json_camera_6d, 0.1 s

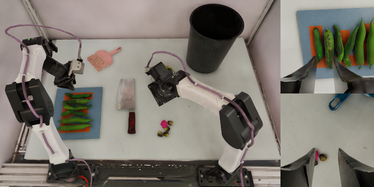R 102 28 991, -12 12 99, 87 -47 16, 38. L -292 -38 981, 59 43 69, -1 85 -52, 26. Camera 968, -2 -51 -86
{"right": {"position": [0.102, 0.028, 0.991], "rotation": [-0.483, -0.874, 0.046, 0.867, -0.471, 0.164], "gripper": 0.038}, "left": {"position": [-0.292, -0.038, 0.981], "rotation": [0.808, -0.296, -0.508, -0.014, 0.854, -0.520], "gripper": 0.026}}

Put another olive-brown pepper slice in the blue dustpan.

{"right": {"position": [0.093, 0.075, 0.976], "rotation": [-0.690, -0.723, 0.037, 0.698, -0.651, 0.299], "gripper": 0.038}, "left": {"position": [-0.292, -0.038, 0.980], "rotation": [0.808, -0.297, -0.509, -0.014, 0.854, -0.520], "gripper": 0.026}}
